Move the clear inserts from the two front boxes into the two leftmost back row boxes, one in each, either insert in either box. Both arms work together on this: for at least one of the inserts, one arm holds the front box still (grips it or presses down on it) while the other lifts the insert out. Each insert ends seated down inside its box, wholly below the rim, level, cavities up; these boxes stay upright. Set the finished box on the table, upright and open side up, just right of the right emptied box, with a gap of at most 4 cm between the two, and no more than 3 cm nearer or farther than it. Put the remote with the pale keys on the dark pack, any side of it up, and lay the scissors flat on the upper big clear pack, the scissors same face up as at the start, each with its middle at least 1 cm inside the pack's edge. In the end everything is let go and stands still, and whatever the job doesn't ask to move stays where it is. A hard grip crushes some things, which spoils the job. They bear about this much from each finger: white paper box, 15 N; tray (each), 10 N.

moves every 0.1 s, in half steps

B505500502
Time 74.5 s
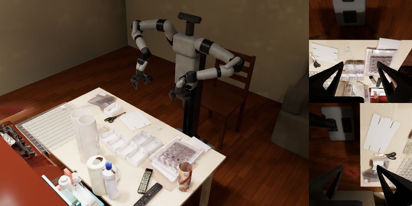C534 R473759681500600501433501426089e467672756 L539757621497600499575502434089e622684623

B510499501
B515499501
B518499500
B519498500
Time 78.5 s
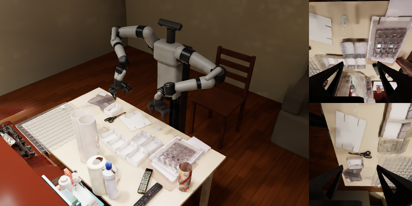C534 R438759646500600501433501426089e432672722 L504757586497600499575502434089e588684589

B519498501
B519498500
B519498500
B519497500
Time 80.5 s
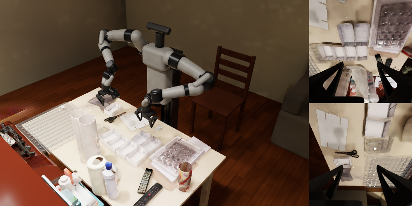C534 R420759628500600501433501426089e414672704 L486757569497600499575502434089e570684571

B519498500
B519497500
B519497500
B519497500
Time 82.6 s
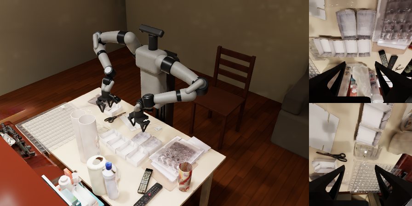C534 R418767617493599486453484413078e405672695 L476763564498600499576501434076e560687561

R516520478476472515493 L501526526502498499492e494500500
R527526485477470510500 L493518519498500501495
R531530486477470507493 L491516511496498501493
R529532491478470506495e499502490 L497520524500500500495
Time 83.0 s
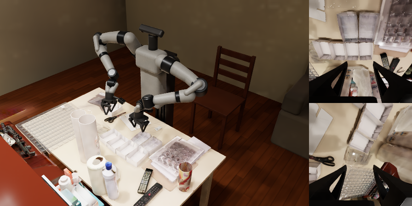C534 R423771614490594467475465410069e405674696 L475767568498600499576501435066e559688561

R529532491478470506493e498502486 L501524528502500499492e496504501
R527524482476470505495 L501524526500498500495e494502500
R527520476473468505493 L495518518498498501493
R532530488476468503495 L492518512498498501495
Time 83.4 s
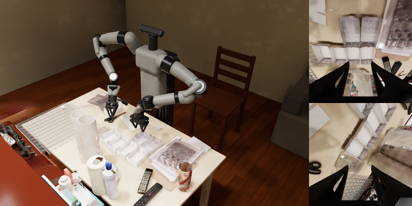C534 R428776610496586449497449414059e405676694 L476772573499600499577500436056e558690562

R540536494479470497493 L497522527501500502492
R538530488476470497495 L501526528502500499495e492506499
R536530487476468497493 L500524527502500499493e489502499
R537532491478468496495 L493518517498500501495
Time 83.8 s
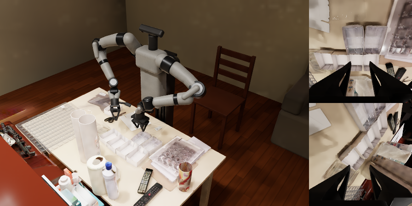C534 R435783608510576436514435425049e404682691 L476777579500600501577500436046e557693562

R539530490478470493493 L491514508496498501493
R540530488478470493495 L497518521500498500495
R538530485476468491493 L500522524500498500494
R538528485478468490495 L502522520e489502499
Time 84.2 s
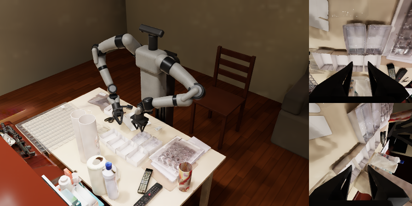C534 R442789607529565429525424441039e403691686 L476781582500600500578500437038e556695562

R538528488479468489493 L500520521502500499494e486498496
R540526488478468487495e505562485 L494514511
R539528487480470486493e510570494 L488512505497498503494
R543532494483470483495 L496518514
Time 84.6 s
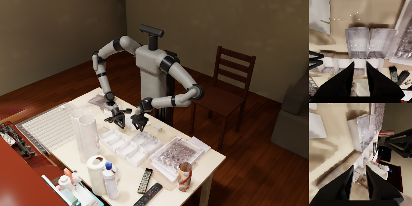C534 R448793603550550429531413460030e405703684 L475784585500600499578500437030e554696562

R543532500485472483494 L502520517
R539532508488478484500 L502520514e487502498
R550532517493480483500 L501522513500498500495e485500498
R557534514495480483500 L494520505498500501495
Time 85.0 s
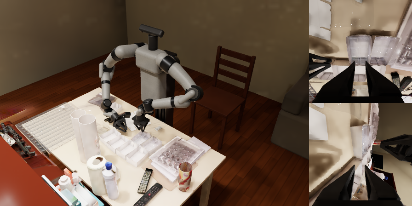C534 R452799602565541435531409473025e415725694 L477789589501600501578500437025e553698562

R559524501495484486500 L489518499497500503495
R562508488494492484500e613598510 L494520505
R550506491497492487500e564568500 L498518507
R532504488495496491500 L501516510
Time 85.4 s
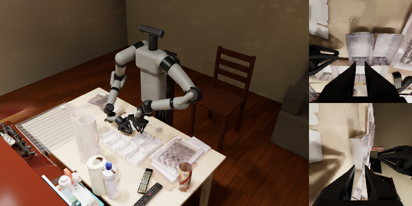C534 R461802601572534439524406477025e433743697 L475792589500600499578500437022e552701562

R515506487495496497500 L500518506
R509506489 L500514503e490502495
R509506492497496500500 L500514503e488498495
R508504493 L496512493
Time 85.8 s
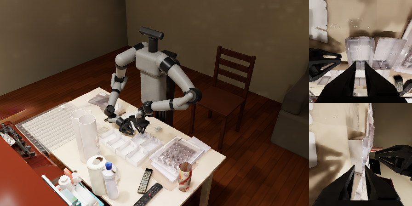C534 R463803600573532440524405479025e434747696 L477794591501600500578499437022e551702562

R508502493499498498500 L492510494
R508502493497496497500 L495512497
R506506495 L496510498
R502508496 L497508497
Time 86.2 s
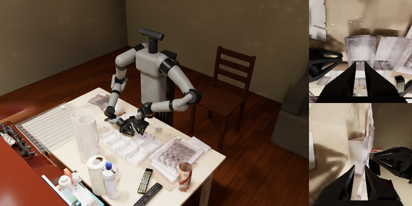C534 R464804599574531441524405479025e434749695 L476796590501600500578499437022e550703561

R502500496 L497502500
hold
hold
hold
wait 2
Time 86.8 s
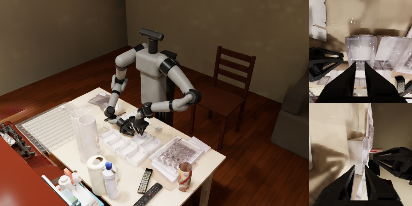C534 R464803599575531441524405480025e434750695 L476796590500600500578500437022e550704561

hold
hold
R503502497500500500483 L500506500
R506502495500500500483 L502508499
R508500493498500501494 L504510499
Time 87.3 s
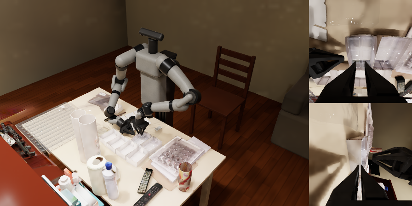C534 R465803598575530441523405481005e435750695 L476796590500600500578500437022e550704561

R509502492 L504510499
R508504493 L504510499
R507506496 L505514496
R504506499 L506516498e492498497
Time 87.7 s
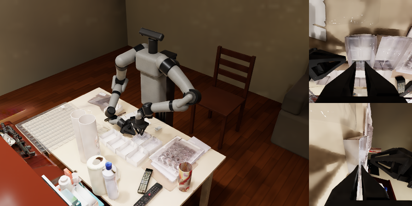C534 R466802597575530441523405481006e435750694 L476797590500600500578500437022e550703561

R504508499 L507518499499498498500e492498497
R506506498 L503514497
R507506496 L498512494
R506508498 L502514493
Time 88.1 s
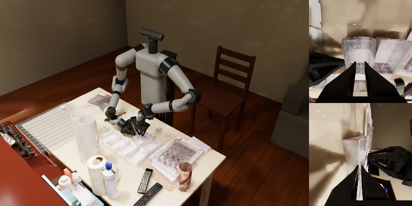C534 R467802596575530441523405481006e436751694 L477799590501600500579499438022e550703561

R504506499 L503516497
R504508499 L502516499
R504508499 L503516500
R504508499 L503518503
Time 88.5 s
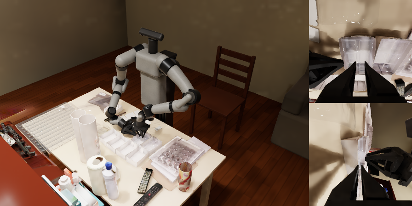C534 R467802595575530441524405482006e436751694 L477801589501600499579499438022e549704561

R504508499 L503518503
R504510499 L503518503
R503512500 L503518503
R503514500 L501518502
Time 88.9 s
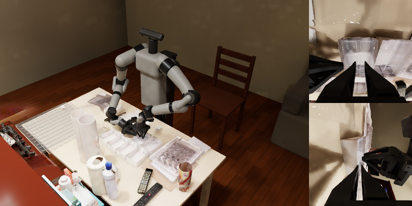C534 R468802595575530441524404482006e436751693 L478803589501600499579499438022e549705561

R501516502 L500516503
R501518502 L501516502
R500520503 L500518503
R500516500 L501518502
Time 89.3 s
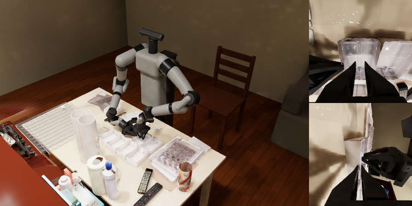C534 R468804595575531441524405481006e437751693 L478805589501600499579499438022e549706562

R500512500 L498518501
R498508501 L500516500
R498508501 L500516500
R498508501 L501512502
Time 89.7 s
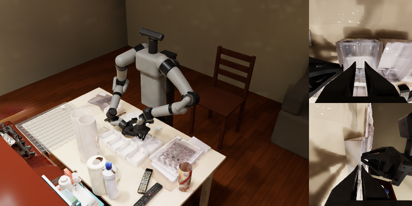C534 R469804595575530441524405481006e437752692 L478807589501600499579499438022e548707562

R498508501 L500510503
R498508501 L498508501
R498508501 L498506501
R498508501 L502506499500500500483
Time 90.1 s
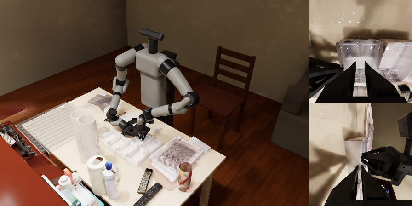C534 R468804595575530441523405481007e437752692 L478807589501600499579499438016e548708562

R498506501 L501506502500500500483
R498504501 L501506502
R498506501 L503506500
R500504500 L503506500
R498504501 L502506499
R498504501 L502500499
R501504502 L503496500
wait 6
L499494498
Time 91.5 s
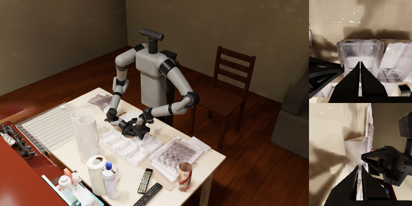C534 R468804595575530441523405481007e437752692 L477807589500600499578499438001e548707562

L500490497
L500472497
L502460499
L500454497
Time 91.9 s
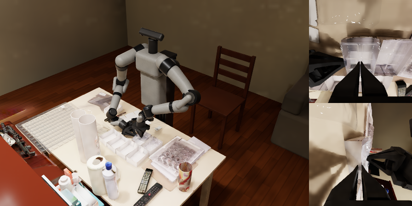C534 R468804595575530441523405481007e437752692 L477800589500600500579500438002e550704561

L500454497
L500458494
L498464491
L482478479506502500500
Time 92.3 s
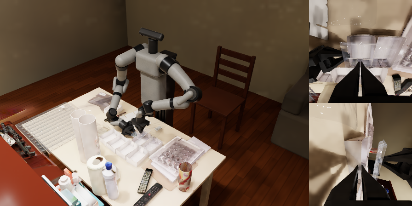C534 R468804595575530441523405481007e437752692 L476792589500600501578501438002e550699561

L464488465511504504500
R498496501 L448498450511502506500e466502485
R497488503 L440502459514502507500e458512486
R498490501 L459500475510502505500
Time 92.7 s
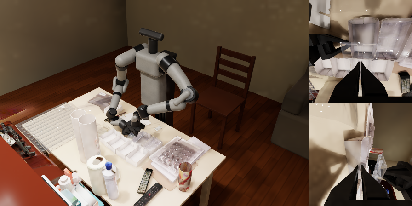C534 R468804594574532441525405481007e436751693 L468791580497600508578507438002e546699559

R494486508502500499500 L475498487505502503500
R491482514504500502500 L487502498506504500500
R483478526509500511500 L485504492504502502500
R481480536515498517500 L482502489504500502500
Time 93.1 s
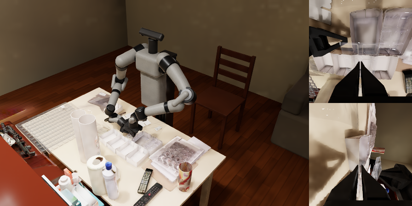C534 R465801597571540442532408475007e434748697 L465791579497599511577510437002e543700558

R474480546518498521500 L482502489505500503500
R470480553521498524500 L480502486
R467478556524500527506 L481500487505500503500
R464478556524500527506 L481500490507502502500
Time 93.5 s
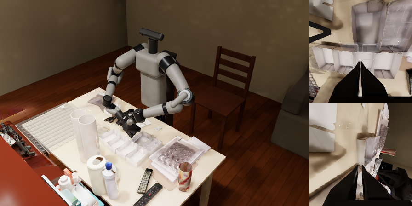C534 R457797606560562450549422461011e425737707 L462791576496599515577513437002e541701557

R467478556524498527506 L481502487
R467480556524498527500e433400521 L481502487504500502500
R467476553524500527500e434390513 L482502489
R460474554525498529500 L482502486504500502500
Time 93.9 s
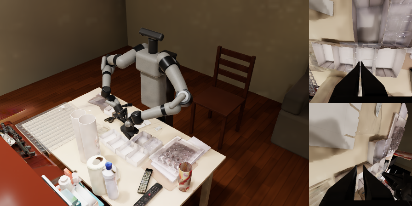C534 R450794618545581463562442448015e414718711 L459792573495598517577514437002e538703557

R463476549522498526505 L487502488
R469480543518500521505 L487504488
R481482533515500517500 L489504491
R472480519510498518500 L491504492
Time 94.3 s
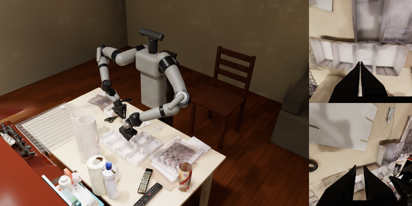C534 R444791626532592475570460441019e407701709 L457792571495598517577515437002e537704557

R471482507505498514500 L493504492
R488486513505498509500 L493504492
R494490511505500506500 L495504494
R495490507504500505500 L496504495
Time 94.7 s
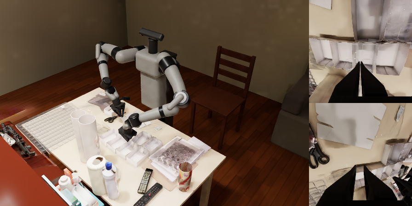C534 R440789629524595480573469439019e406694708 L457793570495598518577515438002e536704557

R497490500 L496504495
R503492503501500502500 L495504497
R501492504503500503500 L495504497
R498492504 L496504495
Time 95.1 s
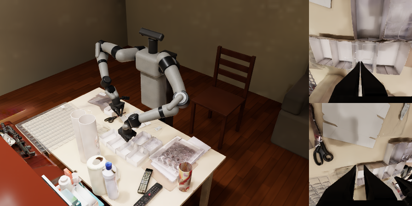C534 R438788630521596482574473438019e406692708 L456793569495598518577515438002e535704557

R497492503501498502500 L498504494
R503494503 L497504497
R506494500e501484492 L497504500
R510496499e501486492
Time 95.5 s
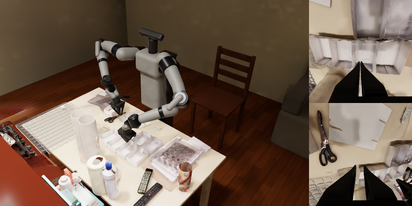C534 R439788633520597486574476438019e406689707 L456793568495598518577515438002e535704557

R494494484
R500492484
R506496492
R511500501
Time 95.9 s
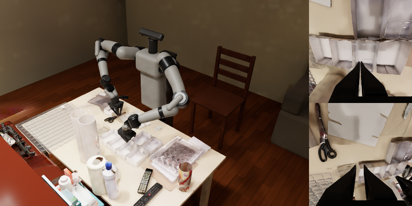C534 R437787631519597483575475438019e406688707 L456793568495598518577516438002e535705557

R508500501
hold
hold
hold
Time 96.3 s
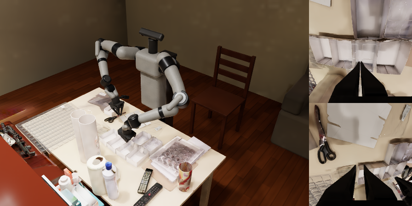C534 R438787631520597483574474438019e406688707 L456793568495598518577516438002e535705557

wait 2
L500506497501502502500
L499510496
L500512497
L501512504
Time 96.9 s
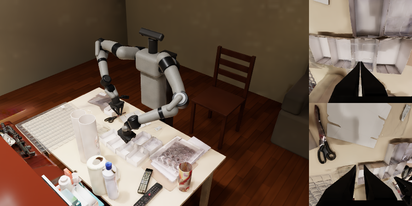C534 R438787631520597483574474438019e406688707 L455794567494598518576516437002e534705557

L500514503
L500514503
L500516503
L500514503
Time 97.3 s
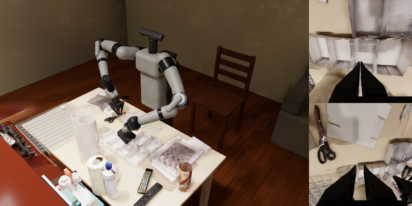C534 R438787631520597483574474438019e406688707 L455796567494598518576516437002e533706557

L500512500
L497508497
L495508494498500501500
L497508497
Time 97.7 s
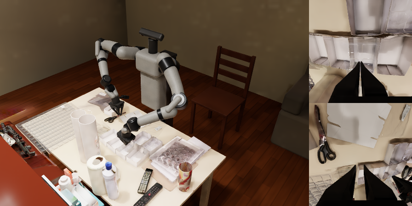C534 R438787631520597483574474438019e406688707 L454797566494598517576516437002e533707557

L499510498498500501500
L496510495495500504500
L496510495
L503512497494500505500
